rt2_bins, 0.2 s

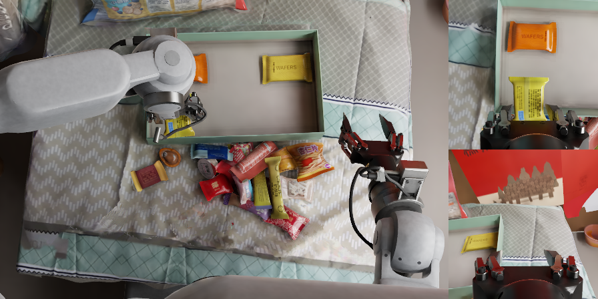R 431 -233 112, 82 12 -56, 6 -99 -12, 69. L 406 118 95, 2 0 -100, 15 -99 0, 56. Camera 117 9 1176, 21 1 -98, 7 -100 0

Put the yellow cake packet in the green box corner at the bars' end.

0 128 128 128 128 128 128 54 139 129 112 126 129 120 102
